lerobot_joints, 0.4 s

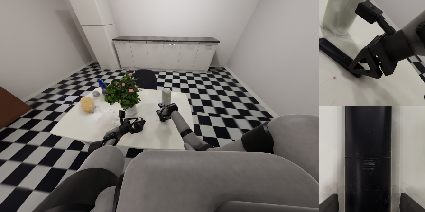R joints 2 -8 -27 -95 -9 74 -2, 524 35 24, 39 19 -90, 44 -90 0, 47. L joints 47 29 34 -143 47 35 -46, 400 192 160, 70 -70 -17, -56 -67 48, 89. Torso joints 640. Base. Camera 63 59 637, 70 1 -71, 2 -100 0
{"right_j1.pos": 1.9, "right_j2.pos": -8.4, "right_j3.pos": -26.8, "right_j4.pos": -95.3, "right_j5.pos": -9.5, "right_j6.pos": 74.0, "right_j7.pos": -2.4, "right_grip.pos": 53, "left_j1.pos": 47.0, "left_j2.pos": 29.4, "left_j3.pos": 33.6, "left_j4.pos": -142.7, "left_j5.pos": 47.2, "left_j6.pos": 34.6, "left_j7.pos": -46.5, "left_grip.pos": 99, "t1.pos": 640.0, "forward.pos": 0.0, "left.pos": 0.0, "turn_left.pos": 0.0}

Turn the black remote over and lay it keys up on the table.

{"right_j1.pos": 1.9, "right_j2.pos": -8.4, "right_j3.pos": -26.8, "right_j4.pos": -94.6, "right_j5.pos": -9.5, "right_j6.pos": 73.0, "right_j7.pos": -2.4, "right_grip.pos": 52, "left_j1.pos": 47.0, "left_j2.pos": 29.4, "left_j3.pos": 33.6, "left_j4.pos": -142.7, "left_j5.pos": 47.2, "left_j6.pos": 34.6, "left_j7.pos": -46.5, "left_grip.pos": 99, "t1.pos": 640.0, "forward.pos": -0.3, "left.pos": 0.1, "turn_left.pos": 0.0}
